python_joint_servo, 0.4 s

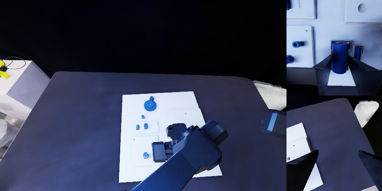R joints -24 76 71 -53 -2 -3, 307 -379 199, 50 -18 -85, -34 -94 0, 85. L joints -55 125 98 -58 -8 -59, 268 -97 37, 17 0 -99, 7 -100 1, 28. Camera 186 22 548, 55 2 -84, 1 -100 -1
right.servo_j([-0.420, 1.329, 1.234, -0.920, -0.043, -0.057])
right.gripper.move(0.085)
left.servo_j([-0.969, 2.173, 1.714, -1.018, -0.145, -1.026])
left.gripper.move(0.028)

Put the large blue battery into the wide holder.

right.gripper.move(0.086)
left.servo_j([-0.969, 2.176, 1.719, -1.023, -0.145, -1.026])
left.gripper.move(0.043)
